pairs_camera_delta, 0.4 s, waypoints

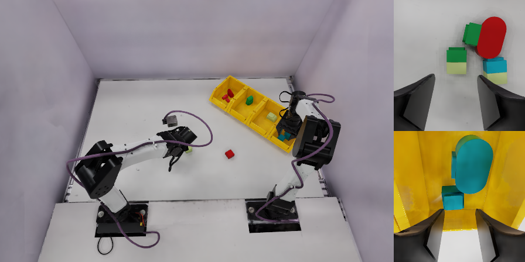R 421 19 1030, 21 40 90, 79 48 -39, 42. L -106 69 978, -20 -17 97, 96 -24 15, 59. Camera 947, 0 -51 -86

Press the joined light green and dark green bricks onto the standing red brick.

R: position x=-2 y=-1 z=-1 rotation rx=-0.3 ry=-0.4 rz=+0.0 grip=-1
